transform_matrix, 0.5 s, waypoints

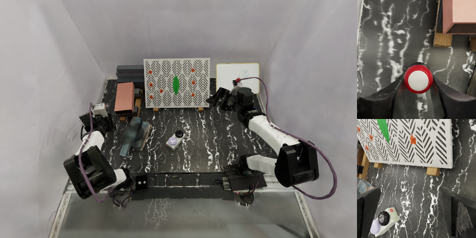R 348 -200 178, 84 38 -38, 10 -81 -58, 90. L 329 410 85, 79 3 -62, 3 -100 -1, 33. Camera -150 46 852, 52 -4 -86, -11 -99 -2
right matrix: 0.528 0.102 0.843 0.348 -0.446 -0.811 0.378 -0.200 0.723 -0.575 -0.383 0.178; gripper: 0.090
left matrix: 0.618 0.027 0.785 0.329 0.007 -1.000 0.029 0.410 0.786 -0.012 -0.618 0.085; gripper: 0.033

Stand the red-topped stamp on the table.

right matrix: 0.527 0.103 0.843 0.348 -0.446 -0.811 0.378 -0.200 0.723 -0.575 -0.382 0.178
left matrix: 0.633 0.017 0.774 0.324 0.014 -1.000 0.011 0.403 0.774 0.003 -0.634 0.058; gripper: 0.000
